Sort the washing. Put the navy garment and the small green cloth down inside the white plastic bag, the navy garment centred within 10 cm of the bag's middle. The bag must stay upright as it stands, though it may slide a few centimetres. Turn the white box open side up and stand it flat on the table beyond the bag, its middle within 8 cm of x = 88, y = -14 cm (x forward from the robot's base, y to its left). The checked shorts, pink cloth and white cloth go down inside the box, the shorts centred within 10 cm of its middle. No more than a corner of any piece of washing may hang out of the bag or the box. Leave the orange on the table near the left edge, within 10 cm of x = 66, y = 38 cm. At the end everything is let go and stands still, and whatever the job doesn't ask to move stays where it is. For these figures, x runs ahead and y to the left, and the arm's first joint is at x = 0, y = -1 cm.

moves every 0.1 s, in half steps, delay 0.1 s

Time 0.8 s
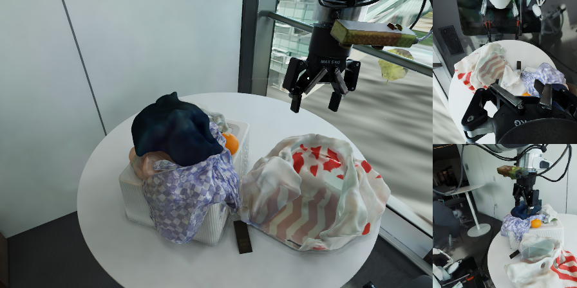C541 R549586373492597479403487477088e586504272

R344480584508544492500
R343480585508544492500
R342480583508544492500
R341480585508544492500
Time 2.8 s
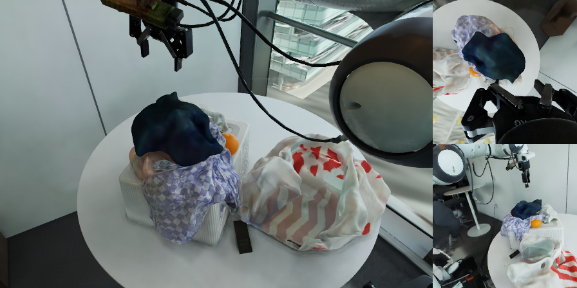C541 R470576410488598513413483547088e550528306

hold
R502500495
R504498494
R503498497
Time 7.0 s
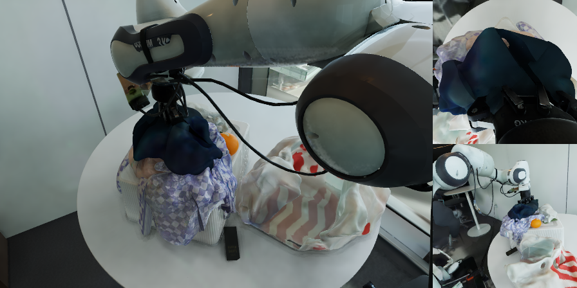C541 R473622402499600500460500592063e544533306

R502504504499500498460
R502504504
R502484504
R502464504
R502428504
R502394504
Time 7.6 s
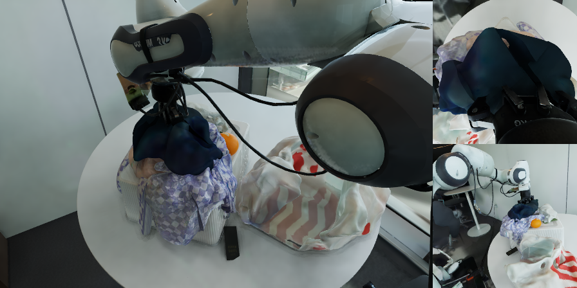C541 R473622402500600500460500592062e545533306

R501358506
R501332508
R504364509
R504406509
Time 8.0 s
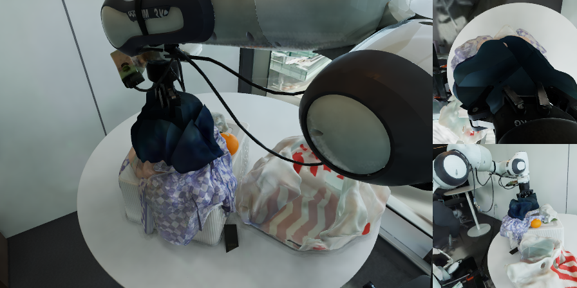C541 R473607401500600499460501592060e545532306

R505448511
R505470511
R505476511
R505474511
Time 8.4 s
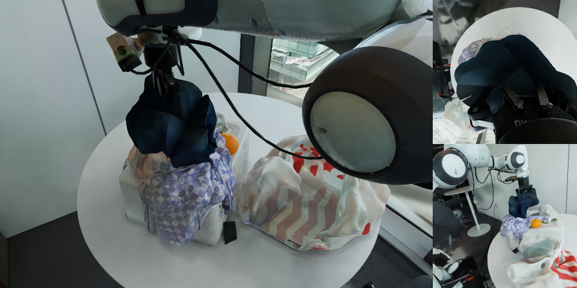C541 R473601401500600499460501591059e546532306

R503476512
R502482510
R501490508
R500500504
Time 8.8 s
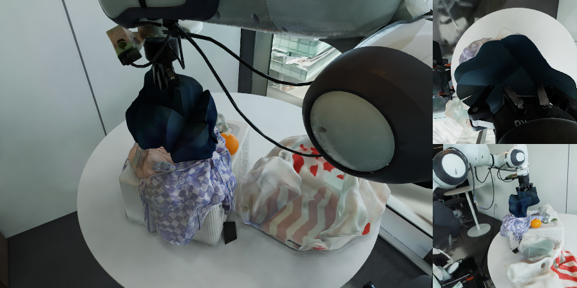C541 R473598402500600499460500592059e546532306

R501504502
R500504500
hold
hold
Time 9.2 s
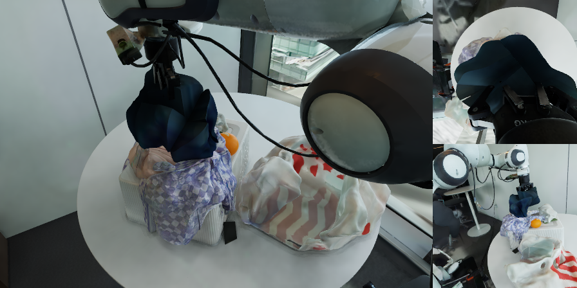C541 R473598402500600500460501592059e546532306

hold
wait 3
R501448497503498503490
R503398497507498506490
R527362491507502506490
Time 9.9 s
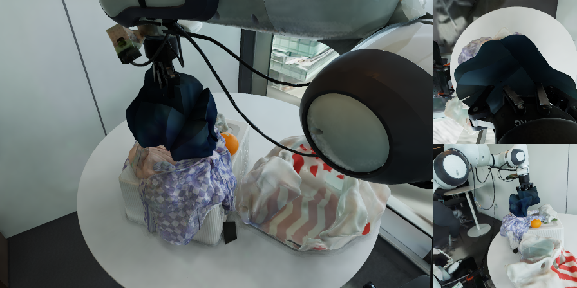C541 R473596403500600501460499592059e546532306

R553344482503508503490
R591374474497526499490
R616408470492542497490
R640454466492552497490
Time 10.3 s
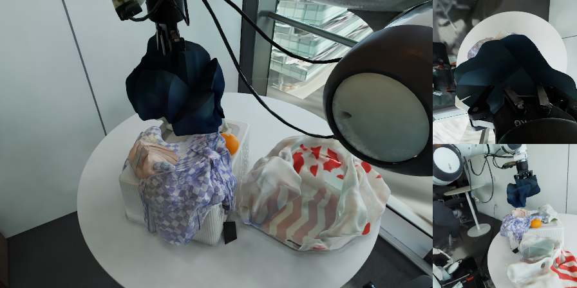C541 R480575401499600503467497594059e550527303

R658486458493556499490
R672506448494558501490
R677510440497558503490
R676512433499558507490
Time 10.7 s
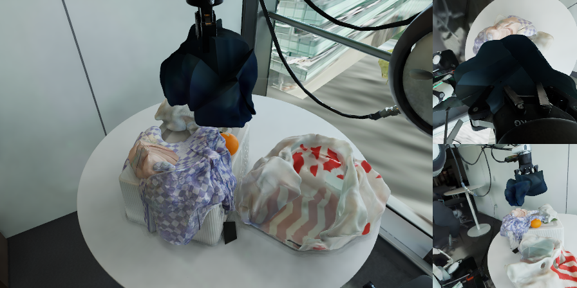C541 R502569399503600501495500600059e560518296

R674514430501558506490
R672516429501558508490
R668516430501558508490
R664518432501558508490
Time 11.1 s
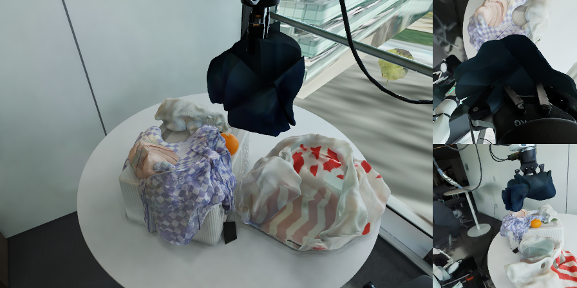C541 R528569393504600499526500596059e574509285

R663518433503556507490
R652530437504558509490
R641542442506558508490
R615578449506546508490
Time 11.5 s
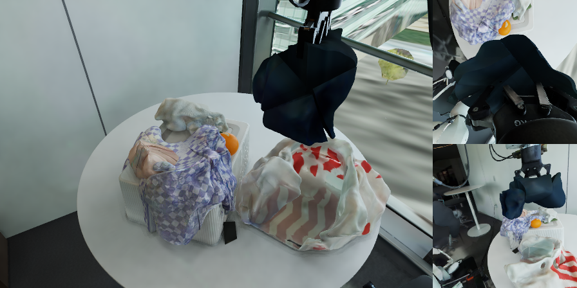C541 R553569387504600498555499584059e586505274

R596610455505534507490
R559646464503518507490
R529670472502508506490
R508682479502502506490
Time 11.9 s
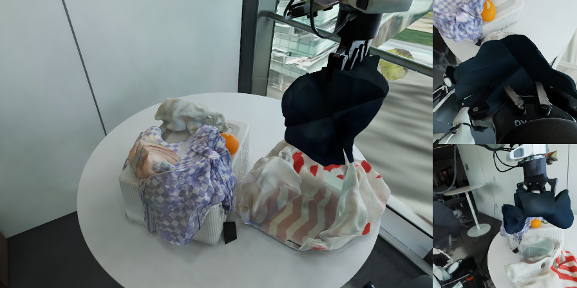C541 R569583383503600499569499572059e593504267

R499684483
R496684486
R498684490
R499682492502502506490
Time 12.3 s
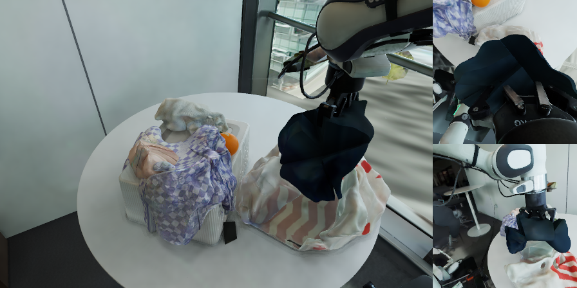C541 R569608381503600499569498572058e591504271

R499682492501502508490
R499680494501500508490
R502680495501498506490
R505662496
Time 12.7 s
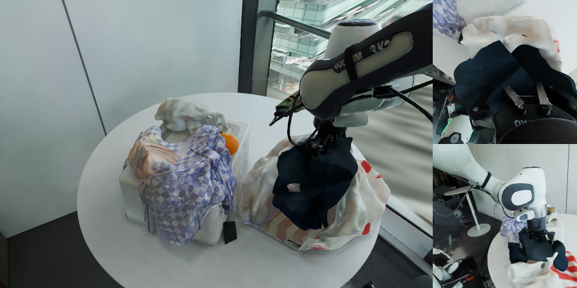C541 R569634381502600499570499571058e584506281

R507644495
R503612497
R501588497
R503552497504500505490
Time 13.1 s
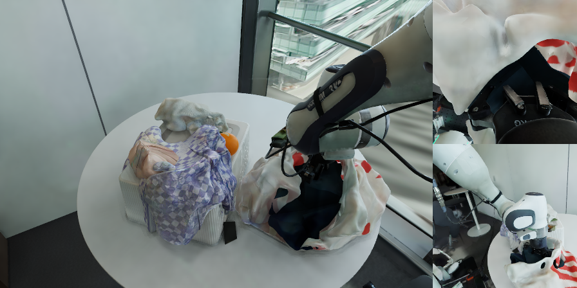C541 R569655381502600498570499572058e575511293

R504528498504500505490
R506510498504500505490
R503504497502498506490
R502502495502498506490
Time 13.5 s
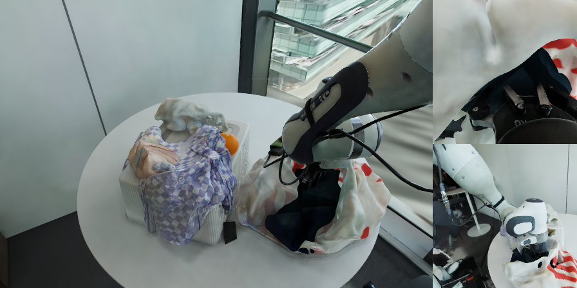C541 R569660381503600499570499572058e573514297

R502502495502498506490
R504502494
R503502492
R502502490
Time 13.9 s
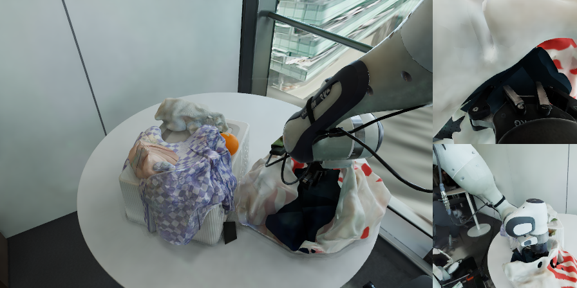C541 R569660381501600500569500572058e573514297

R501500491
R499498494
R498496494
R498496496
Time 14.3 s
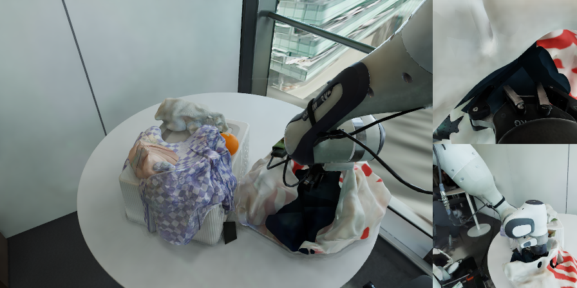C541 R569660381501600500569499572058e573514297

R497496497
R499496498
hold
hold
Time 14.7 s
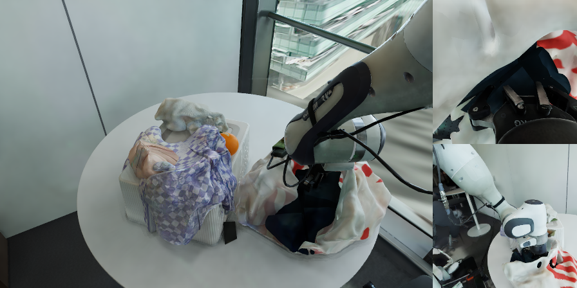C541 R569660380500600500569500572058e573513297

hold
hold
hold
hold
R500498500500502500530
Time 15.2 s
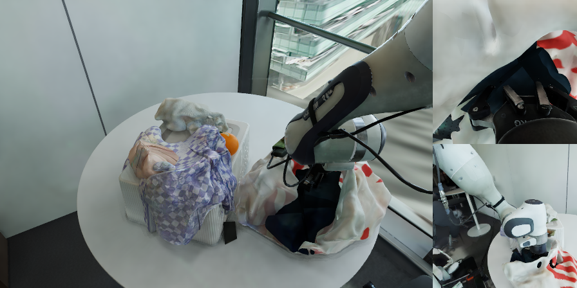C541 R569660380500600500569500572058e573513296

R500496500500502500530
R500496500500502500530
R500496500500502500522
R502498499500502500513
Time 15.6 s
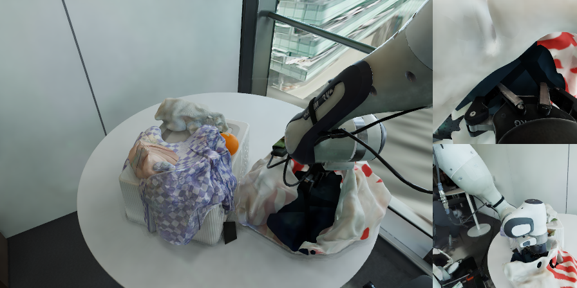C541 R569659380500600501569500572080e574513296

hold
hold
hold
R502452499
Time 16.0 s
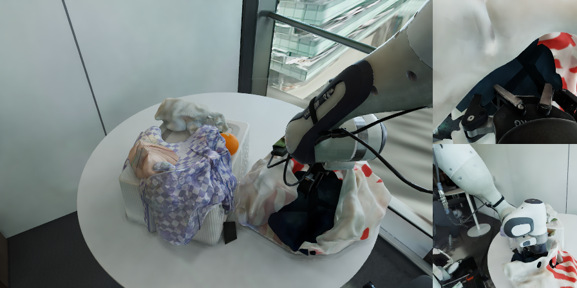C541 R569659380500600501569500572088e574513295

R502402499
R499356498
R497326497
R495316498
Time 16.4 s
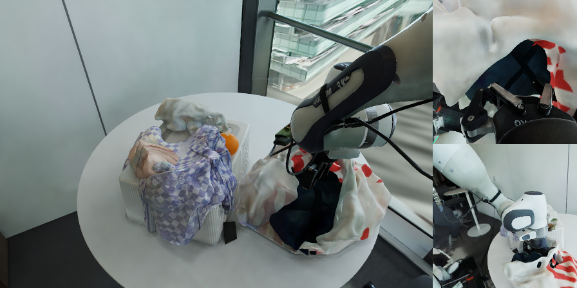C541 R569648381500600500570500572088e579509289

R495318498
R478334505498496496500
R461350515498492496500
R441390525499474494500
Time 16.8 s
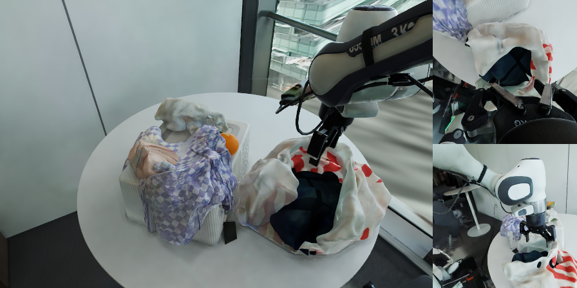C541 R567622380497600501569502572088e588505274

R430426534499460492500
R420460541500446489500
R411482547498440490500
R402498555498436490500
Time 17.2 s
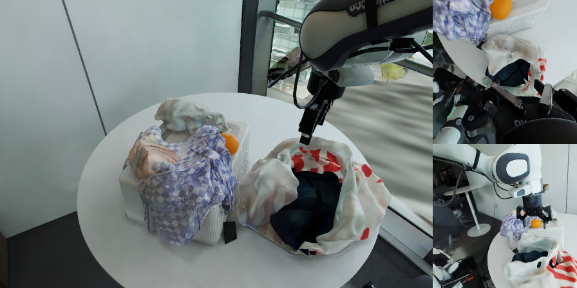C541 R557608383497600502555501583088e589504272

R391508562497436493500
R385512567497436493500
R381514568497436493500
R379514567497436493500
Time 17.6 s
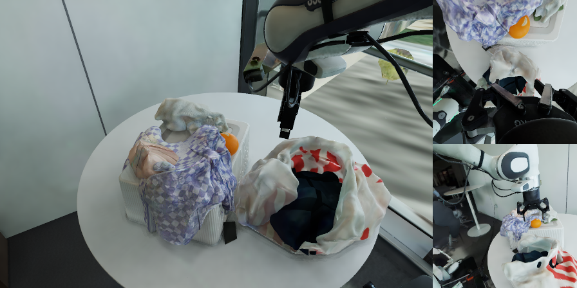C541 R542607388498600502527499596088e582506278

R377514568498436494500
R374514567498436494500
R376516566496436495500
R374516567496436495500
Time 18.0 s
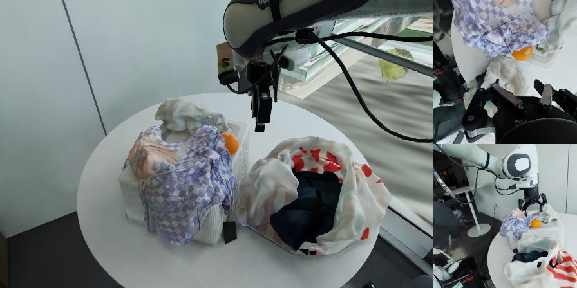C541 R525607395498600502496498600088e573509286

R374518567498436494500
R408518555498454494500
R441518540498472494500
R469518529496484495500
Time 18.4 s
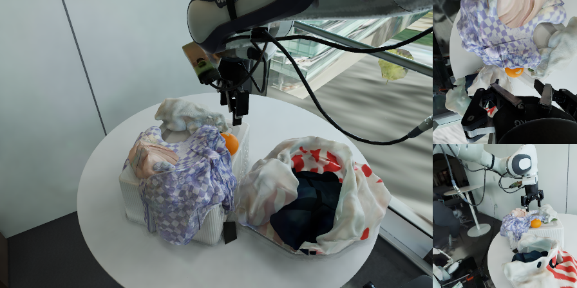C541 R511607401498600502470498595088e564514294

R483514520496490495500
R487512514497494497500
R488512514497496497500
R490512513
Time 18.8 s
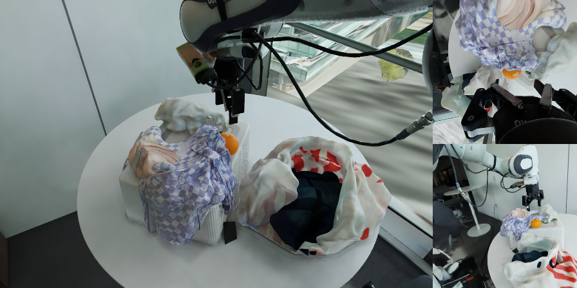C541 R509608403499600501466499594088e562516296

R493510509
R497506508
hold
hold
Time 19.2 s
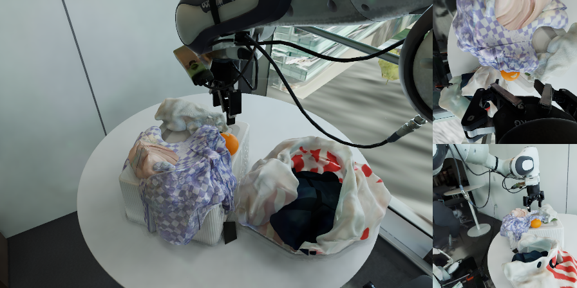C541 R507610404500600500465500594088e560518298

R503496497
R502496495
R502498495
R502498495
R502498495
R502498495
R502498495
R502498495
R502498495
R502500495
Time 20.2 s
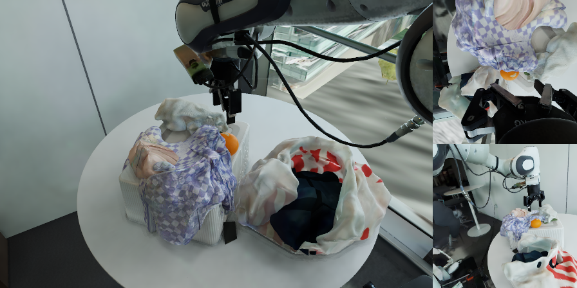C541 R507609405500600500465500594088e560518299

R502500495
R502502495
hold
hold
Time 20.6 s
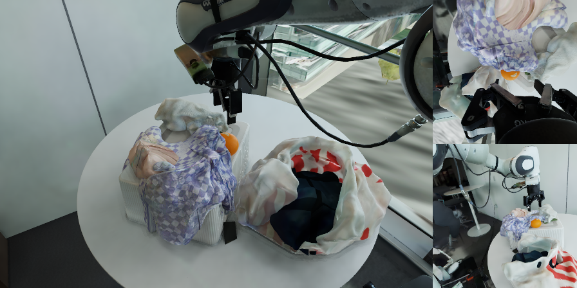C541 R508609404500600500465500594088e560518298

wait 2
R497500503
R497500503
R501524497
R506548493
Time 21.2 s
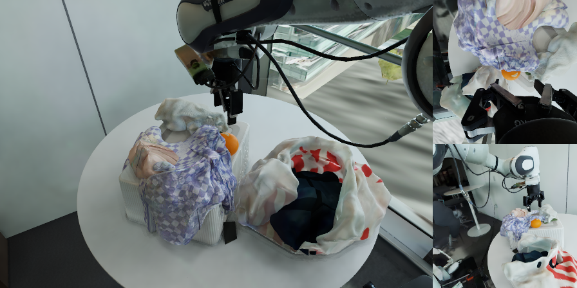C541 R508610404500600499465501594088e561518298

R504564494
R501572497
R498566501
R494560507
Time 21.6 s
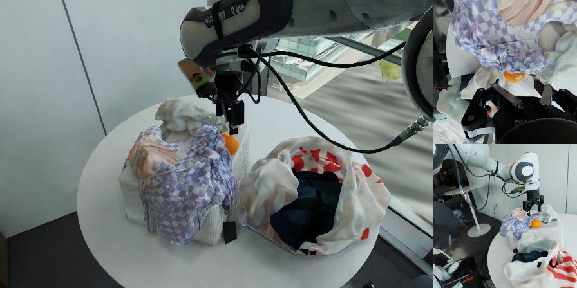C541 R509617402501600499466501594088e560518298

R493554509
R491552510
R492550512
R489548511
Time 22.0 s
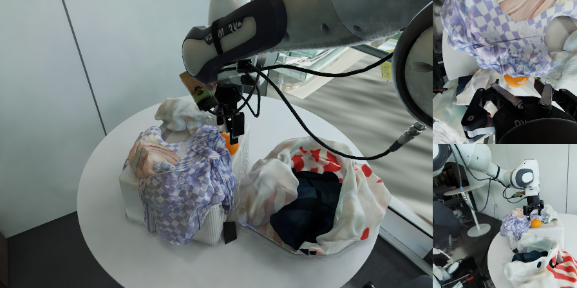C541 R510624401501600499466501594088e559519299

R489546511
R489544511
R489544511
R489544511
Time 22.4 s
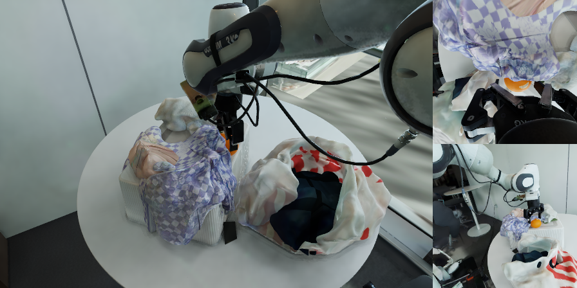C541 R510630401501600499466501594088e558520300

R489534511
R491524510
R489514511
R489510511
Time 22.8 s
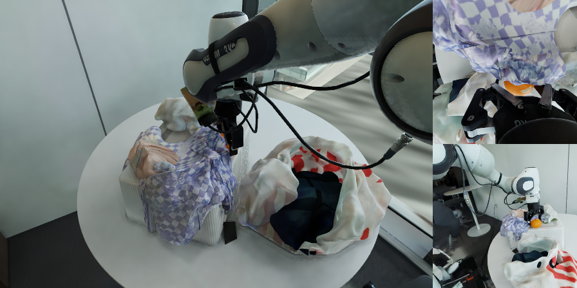C541 R510633401501600499466501594088e557521301

R489510511
R491510510
R491510510
R495508509
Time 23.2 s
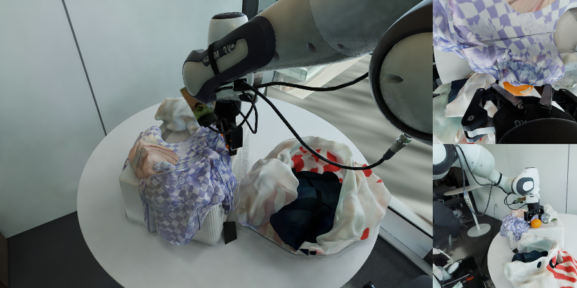C541 R509634402500600500466500594088e557522302

R497504508
R499500507
R499498507
R500496504
